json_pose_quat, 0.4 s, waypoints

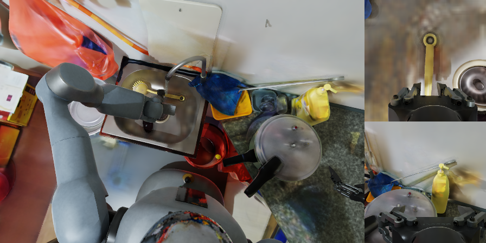R 303 -454 310, 77 29 -56, 37 -93 2, 103. L 512 214 -85, 51 3 -86, -86 1 -51, 33. Camera 150 30 1061, 21 5 -98, 23 -97 0
{"right": {"position": [0.303, -0.454, 0.310], "rotation": [0.079, -0.867, -0.170, -0.461], "gripper": 0.103}, "left": {"position": [0.512, 0.214, -0.085], "rotation": [0.196, -0.682, 0.681, -0.177], "gripper": 0.033}}

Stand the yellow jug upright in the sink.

{"left": {"position": [0.503, 0.215, -0.067], "rotation": [0.196, -0.683, 0.681, -0.178], "gripper": 0.040}}
